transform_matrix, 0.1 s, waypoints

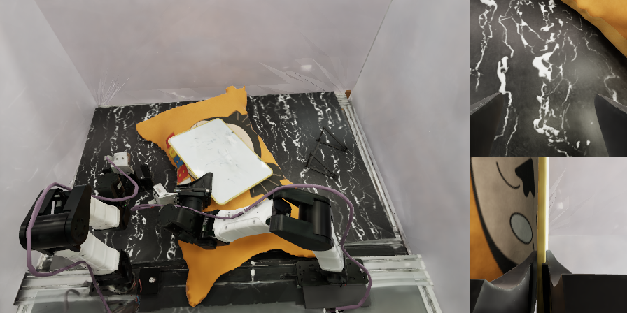R 251 51 181, 100 -2 -9, 9 -14 99, 6. L 352 312 51, 95 -3 -32, 0 -100 8, 89. Camera -166 -36 882, 57 0 -82, -4 -100 -3
right matrix: 0.030 0.091 0.995 0.251 0.989 -0.145 -0.017 0.051 0.143 0.985 -0.095 0.181; gripper: 0.006
left matrix: 0.321 -0.004 0.947 0.352 0.077 -0.997 -0.031 0.312 0.944 0.082 -0.319 0.051; gripper: 0.089

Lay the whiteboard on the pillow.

right matrix: 0.041 0.085 0.996 0.250 0.991 -0.134 -0.030 0.050 0.131 0.987 -0.089 0.175; gripper: 0.000
left matrix: 0.320 -0.005 0.947 0.352 0.076 -0.997 -0.031 0.312 0.944 0.082 -0.318 0.051
